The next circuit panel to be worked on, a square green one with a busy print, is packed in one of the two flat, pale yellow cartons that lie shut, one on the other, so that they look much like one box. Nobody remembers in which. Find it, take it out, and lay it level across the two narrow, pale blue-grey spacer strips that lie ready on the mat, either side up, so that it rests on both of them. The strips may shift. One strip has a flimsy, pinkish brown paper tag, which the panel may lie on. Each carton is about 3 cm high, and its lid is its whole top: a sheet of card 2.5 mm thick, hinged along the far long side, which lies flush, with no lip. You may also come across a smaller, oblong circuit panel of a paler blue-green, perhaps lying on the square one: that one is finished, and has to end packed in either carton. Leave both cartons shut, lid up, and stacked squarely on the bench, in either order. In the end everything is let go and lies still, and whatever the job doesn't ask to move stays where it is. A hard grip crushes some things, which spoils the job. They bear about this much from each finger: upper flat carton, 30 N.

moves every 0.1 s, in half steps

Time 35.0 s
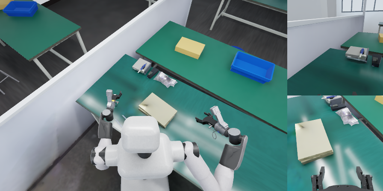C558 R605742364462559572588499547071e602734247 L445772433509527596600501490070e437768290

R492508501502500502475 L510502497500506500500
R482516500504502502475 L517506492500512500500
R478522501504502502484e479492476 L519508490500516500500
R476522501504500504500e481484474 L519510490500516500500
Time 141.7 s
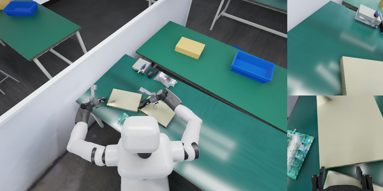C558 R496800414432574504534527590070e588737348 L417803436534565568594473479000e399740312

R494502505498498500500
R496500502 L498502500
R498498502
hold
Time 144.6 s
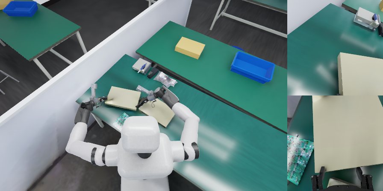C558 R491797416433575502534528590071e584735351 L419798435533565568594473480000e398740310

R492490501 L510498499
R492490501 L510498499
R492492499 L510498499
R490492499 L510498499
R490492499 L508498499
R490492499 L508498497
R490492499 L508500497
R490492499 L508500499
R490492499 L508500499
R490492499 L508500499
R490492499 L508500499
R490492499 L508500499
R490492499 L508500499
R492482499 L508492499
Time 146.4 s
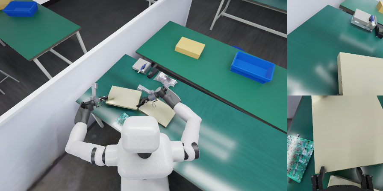C558 R494794415434575504536527589071e588735350 L422795435534565568594472479000e397740310

R516498480500502502500 L536500494500506500500
R518496480500504502500 L536500496500506498500
R516494482 L536502494
R516496482498502504500 L536504494500506500500
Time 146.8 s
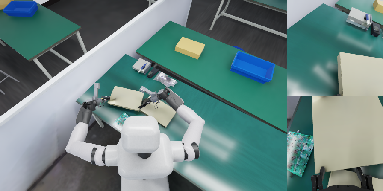C558 R499794412434575506538527588071e593736346 L427795434536565567593472476000e398740310

R518496482498504504500 L538502494500506500500
R516496482 L536502494
R516496482500502502500 L536502494500506498500
R518496482500504502500 L538502494500506498500
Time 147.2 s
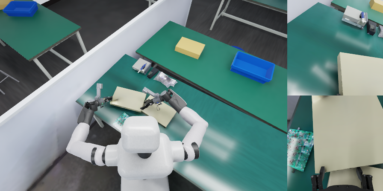C558 R503794410434574507540527587071e597736343 L432795433538565566593473474000e398741310

R516496482 L536502494500506498500
R516496482500502502500 L536502494500506498500
R518496482 L537504492498506500500
R518496482500502502500 L535504492
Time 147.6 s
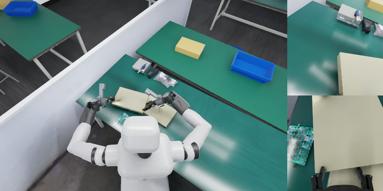C558 R508794406434575509543527586071e602736338 L438795432540565565592472471000e399742310

R516496484500504502500 L536502494500506500500
R518496482 L538502494500506498500
R518496484500504502500 L538502494500506498500
R516496484 L536502494
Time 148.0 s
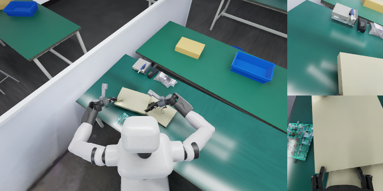C558 R513794404434575511545527585071e607736334 L443795432542565564591472469000e400743311

R516496482500502502500 L535502492500506500500
R516496484 L535502492500506500500
R516494484500504502500 L535502492500506498500
R518496484e517504472 L538502494500506498500
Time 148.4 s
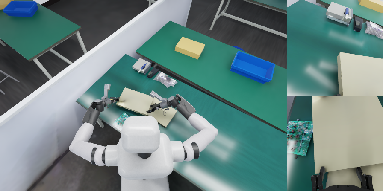C558 R517794402435575513547527584071e610735331 L448795431543564563590472466000e401744311

R516496482500502502500 L535504492
R516498482500504502500 L535502492498506500500
R518496482 L537502492498506500500
R516496482500502502500 L536500496e514514502
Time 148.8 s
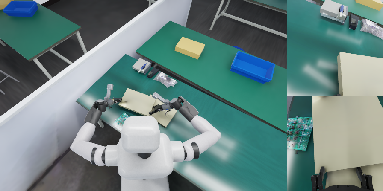C558 R521794399435575515550527583071e614735326 L454796430545565561589472464000e403745312

R516496484500502502500 L536500496502506498500
R518496484500504502500 L538500494500506498500
R517496486 L535502492
R516496484500502502500 L535500492500506500500
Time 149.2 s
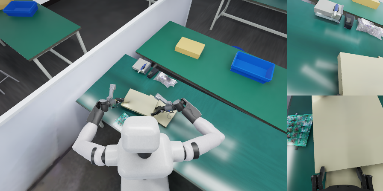C558 R526794396436575516552527581071e617733321 L460796429546565560588473462000e405747312

R518494484500504502500 L537500492500506498500
R518496484 L538500494500506498500
R516496484500502502500 L536500494
R516496484 L536500494500506500500
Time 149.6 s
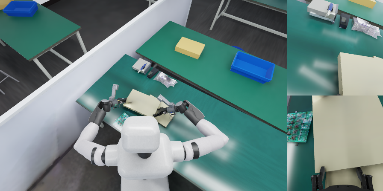C558 R531794393436575518554527580071e621730317 L465796428548565559587472459000e407748313

R517496486500504502500 L535502492500506500500
R516496484 L537500492500506498500
R518496484502502502500 L537500492500506498500
R516496484500502502500 L535500492
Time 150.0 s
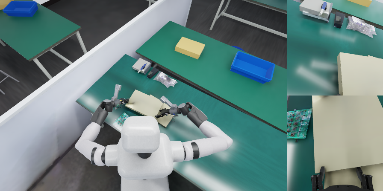C558 R535794391436575520556527578071e623727314 L470796427550565558586472457000e408748314

R516496484500504502500 L536500494500506500500
R519496486 L538500494500506500500
R518496484500502500500 L537502492500506500500
R516496484500504500500 L535502492
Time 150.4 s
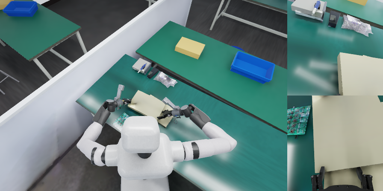C558 R540794387437575521558527576071e626723310 L477796426551565556585473454000e410750315

R517494486 L535500492500506498500
R519496486500502502500 L537500492500506498500
R517496486500504502500e510484479 L535500492500506500500
R516496484e510482479 L537502492498506500500
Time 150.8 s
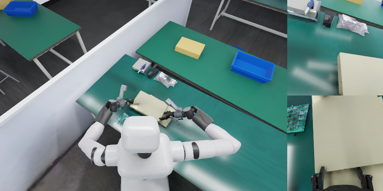C558 R545794385438575523561527575071e629719306 L482796425553565555583472452000e412750316

R516498484500502502500 L535500492
R517496486500504502500 L535502492500506498500
R516496484 L537502492500506498500
R516496484502502502500 L537502492500506500500e519510504
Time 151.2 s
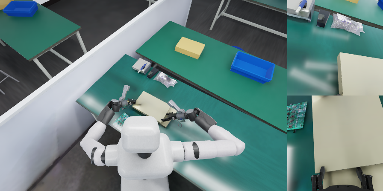C558 R549795382438574525562527573071e631713304 L488796425554565553582473450000e414751318

R515496486 L533502492
R515496488500502500500 L533500490500504498500
R513494488 L529500493500504498500
R509494491500502502500 L527504493498504498500
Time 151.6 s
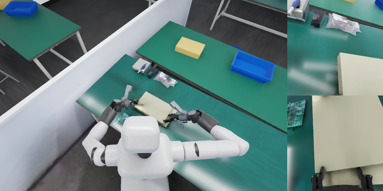C558 R553795380439575526564527572071e632708302 L492796424556565553581473448000e417753318

R507496491 L525504493498504500500
R507496489502502502500 L523504493
R505496489 L521502494500504500500
R505498491 L521502492
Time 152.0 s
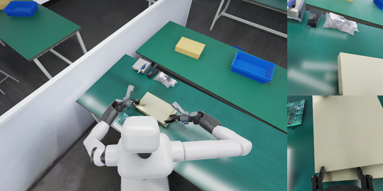C558 R555794379439574528565527571071e632703302 L496796423556565551580473447000e418753319

R503498494500502500500 L519502494
R503496494 L519502494500504498500
R499496494 L515502494
R499496494 L513502494
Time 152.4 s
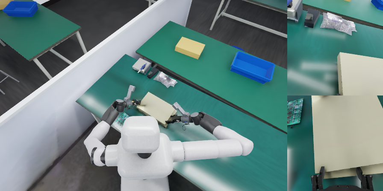C558 R557795378440575528566527570071e633701301 L498796423557564551579472446000e419753320

R499496494 L513502494
R499496494 L513504494
R497496494 L513504494
R497496494 L513504494498504500500
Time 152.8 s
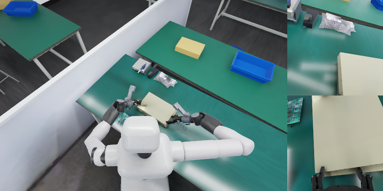C558 R558795377440575528566526570071e633699301 L499796423557564551579472445000e420753320

R497496494500500502500 L513504494
R497494494 L511502495
R498496496 L511502495
R498496496500502502500 L511502495
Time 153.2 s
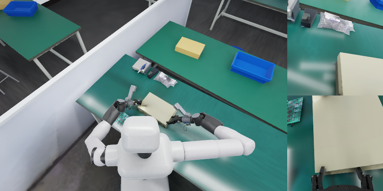C558 R559794377440575529567527570071e633698301 L500796423558565550579472445000e420753321

R500496496 L513502494
R500496496 L513504494
R500496496 L513504494
R498496496 L511504495500504500500
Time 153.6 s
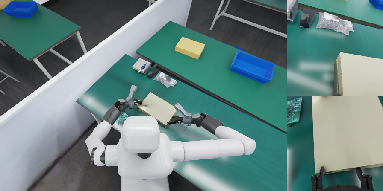C558 R560795376440575529567527569071e633696301 L502796422558565550578472445000e421754321

R496496496 L509504495
R494496499 L507502495
R494494499 L506502495
R494494499 L506502495
R494496499 L506502495
R492496499 L506502495
R494496499 L506502495
R494496499 L506502495
R494496499 L506502495
R494496499 L506502495
R494496499 L506502495
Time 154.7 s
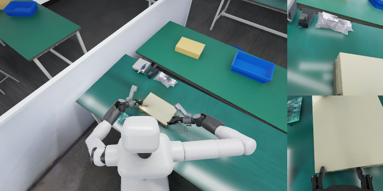C558 R560795376440575529567527569071e633696301 L502796422558565549578473444000e421753321

R494496499 L506502495
R494496501 L506502495
R494496501 L506502495
R494502499 L506510497
R494508497500502502500 L508516497
R494510499 L507516495
R496510500 L507512495
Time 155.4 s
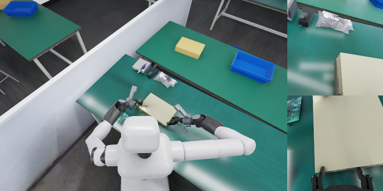C558 R560796375440574529568527568071e633697301 L502798423558565550578473444000e421754321

R500504498 L504508498
R504500496 L502506500
R507498493 L498502502
R509498491 L491500507
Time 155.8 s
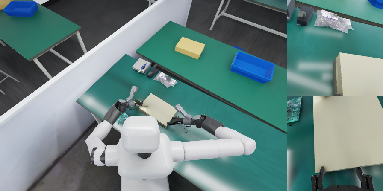C558 R561796375440574530568527568071e633696301 L503798422559564548577472443000e421753322

R507488491 L487490510
R507478491 L485480512
R509474493 L483472512
R511474495 L481468514
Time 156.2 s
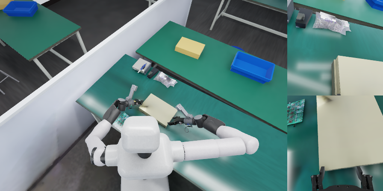C558 R561792374439573530567528568071e632690301 L503794422560564547576471442000e421753322

R510486497 L481480512
R513488494 L478484517502498502540
R515482488 L474484517500498502540
R521480488 L470478522500496504540
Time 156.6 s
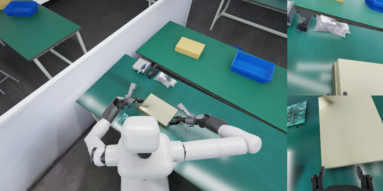C558 R563788372439573530567528569071e631684301 L501790424561564547576471442035e420751324

R521480488 L470478522502496504540
R521480488 L470476522502496502528
R517486490 L474482517500498502515
R515484492 L478480517
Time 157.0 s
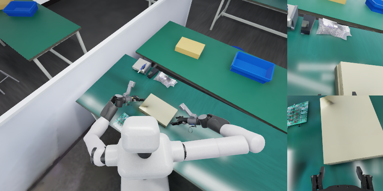C558 R566784371439573530567528569071e630677300 L498786426560565547576471442069e418749325

R513478492 L478478517
R515476492 L476474517
R517476490 L476472517
R511486495 L481482514e483484508
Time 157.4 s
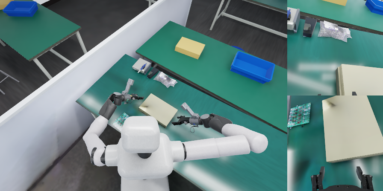C558 R567779369439573530567528569071e628671298 L497781427561564547576470442069e417748326

R508496499e501500488 L485492512e487486506
R504502498e503506492 L485502510
L487502508
L487502508
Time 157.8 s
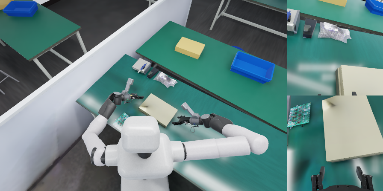C558 R568778369439574530567528569071e628671297 L496781428560565547576471442069e416746327

R504502500 L485502508
R504502500 L489502507
L493500505
L496500502
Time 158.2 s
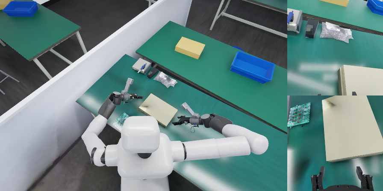C558 R568778369439574530567528569071e628671297 L495781428559565548577472443069e416746327

hold
hold
hold
hold
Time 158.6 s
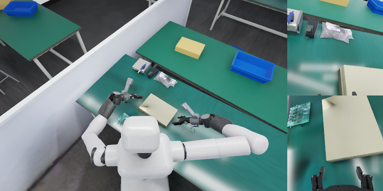C558 R568779369440574530567528569071e628671297 L495781428559565548577472443069e416746327

hold
hold
hold
hold
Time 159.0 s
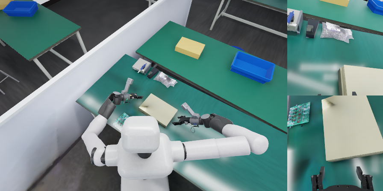C558 R568779369440574530567528568071e628671297 L495781428559565548577472443069e416746327

hold
hold
hold
hold
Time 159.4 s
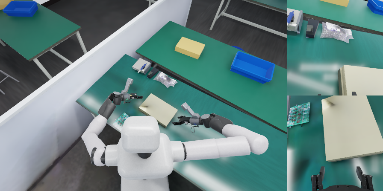C558 R568779369440574530567528568071e628671297 L495781428559565548577472443069e416746327

done
